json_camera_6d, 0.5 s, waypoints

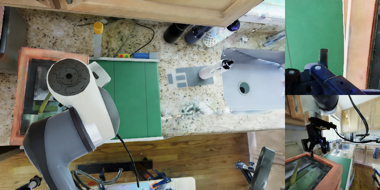R -207 20 650, -24 16 96, -97 -6 -23, 71. Camera 934, 24 -13 -96
{"arm": {"position": [-0.207, 0.020, 0.650], "rotation": [-0.021, 0.985, -0.170, -0.970, -0.061, -0.234], "gripper": 0.071}}

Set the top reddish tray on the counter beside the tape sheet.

{"arm": {"position": [-0.220, 0.013, 0.669], "rotation": [-0.035, 0.989, -0.145, -0.970, -0.068, -0.233], "gripper": 0.072}}
